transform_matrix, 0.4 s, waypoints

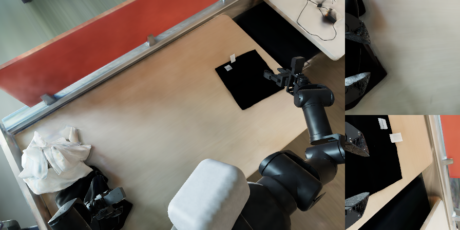R 364 -781 119, 72 -34 -61, -43 -90 0, 71. L 283 269 76, -3 -26 -97, -99 11 0, 56. Camera 160 47 1130, 29 -20 -94, -58 -81 0
right matrix: 0.546 -0.434 0.717 0.364 -0.266 -0.901 -0.343 -0.781 0.794 -0.003 -0.607 0.119; gripper: 0.071
left matrix: -0.103 -0.994 -0.030 0.283 -0.960 0.107 -0.259 0.269 0.261 0.002 -0.965 0.076; gripper: 0.056

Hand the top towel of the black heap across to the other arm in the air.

right matrix: 0.547 -0.434 0.716 0.364 -0.266 -0.901 -0.343 -0.781 0.794 -0.002 -0.608 0.119; gripper: 0.072
left matrix: -0.099 -0.995 -0.029 0.287 -0.961 0.103 -0.255 0.296 0.257 0.002 -0.966 0.076
